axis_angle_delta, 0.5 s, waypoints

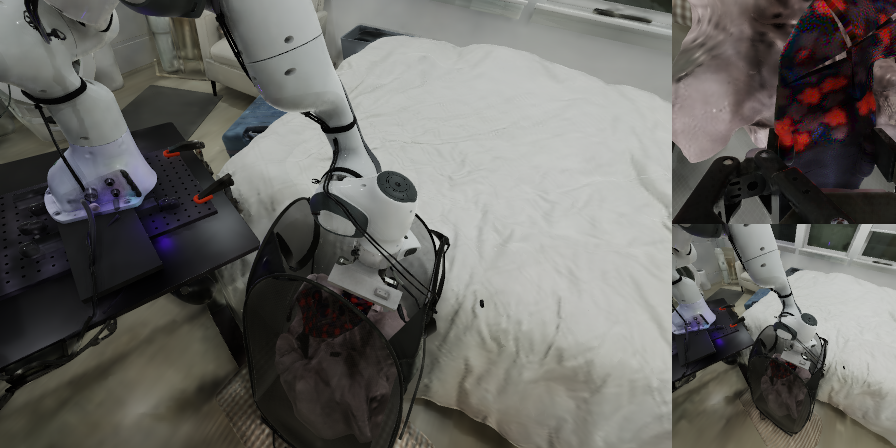R 328 -512 49, -2 2 -100, -48 88 3, 68. Camera -7 -753 722, 47 49 -73, 78 -62 8

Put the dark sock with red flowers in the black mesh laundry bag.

position: 0.7 -0.6 -0.4; rotation: -0.56 -0.53 0.64 1.9; gripper: 2.8
